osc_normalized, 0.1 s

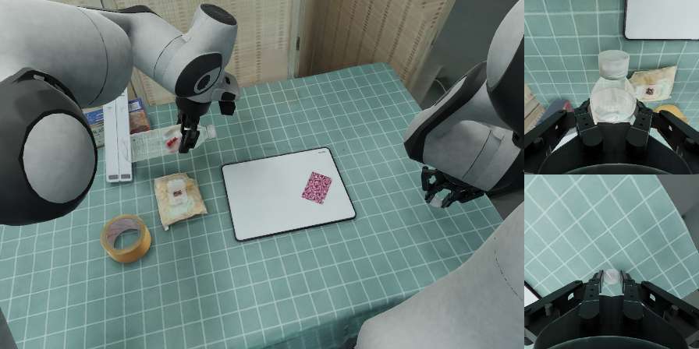R 299 -522 59, 0 0 -100, -62 -78 0, 27. L 592 22 117, 2 35 -94, -100 5 0, 62. Camera -8 4 803, 54 -16 -83, -28 -96 1

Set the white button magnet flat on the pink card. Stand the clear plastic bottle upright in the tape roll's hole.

[0.029, 0.055, 0.005, 0.000, 0.000, 0.000, 1.00, -0.024, 0.017, 0.071, -0.086, 0.004, 0.002, 0.48]
